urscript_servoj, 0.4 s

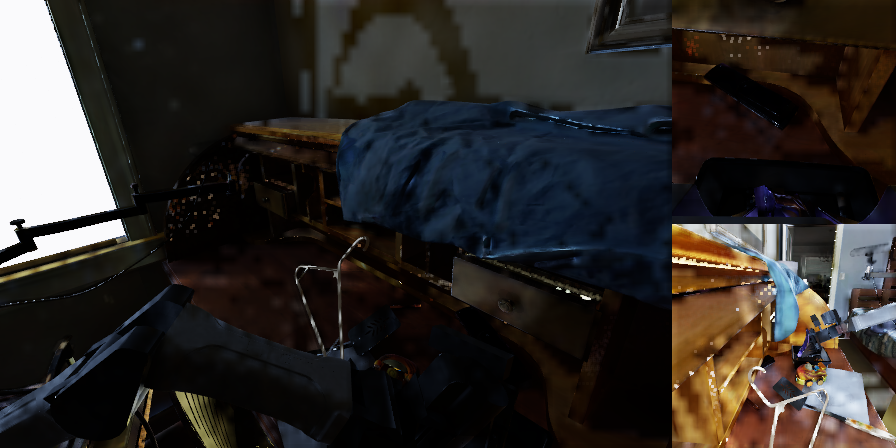R joints -20 151 122 -3 -39 -25, 648 -141 52, 83 36 -42, 41 -91 5, 48. Camera 368 -390 517, 29 87 -38, 94 -34 -7
servoj([-0.3519, 2.6422, 2.1305, -0.0580, -0.6723, -0.4308])
rq_move(89)

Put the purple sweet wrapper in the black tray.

servoj([-0.3651, 2.6444, 2.0875, -0.1031, -0.6823, -0.4419])
rq_move(108)
